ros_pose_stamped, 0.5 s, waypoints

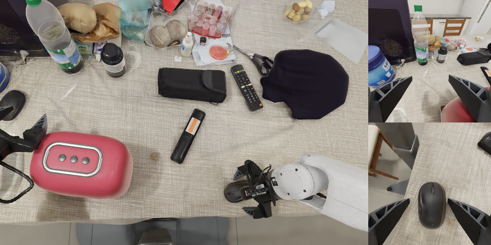R 180 -258 26, -9 32 -94, 97 23 -2, 84. L 363 302 211, 79 -24 -57, -27 -96 3, 90. Camera 154 0 847, 29 -10 -95, -3 -99 10
right_pose: {position: {x: 0.1801, y: -0.2584, z: 0.0264}, orientation: {x: -0.611, y: -0.773, z: -0.099, w: 0.139}}
right_gripper: {position: 0.0838}
left_pose: {position: {x: 0.3630, y: 0.3021, z: 0.2111}, orientation: {x: 0.878, y: -0.112, z: 0.458, w: 0.078}}
left_gripper: {position: 0.0898}

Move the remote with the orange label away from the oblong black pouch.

right_pose: {position: {x: 0.1855, y: -0.2647, z: 0.0726}, orientation: {x: -0.613, y: -0.771, z: -0.108, w: 0.134}}
right_gripper: {position: 0.0852}
